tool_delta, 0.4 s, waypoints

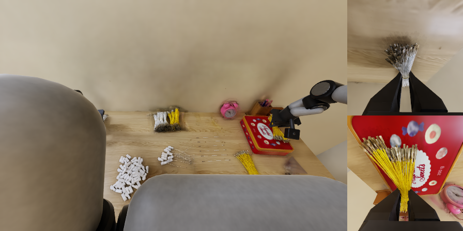R 506 464 380, 5 98 20, -97 0 23, 11. L -416 516 439, -2 96 27, -99 0 -10, 14. Base. Camera 543, 0 72 70, 100 0 0

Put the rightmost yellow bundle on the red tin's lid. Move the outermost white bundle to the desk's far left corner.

R502493510500500500494 L505500507501502503494 B500500500
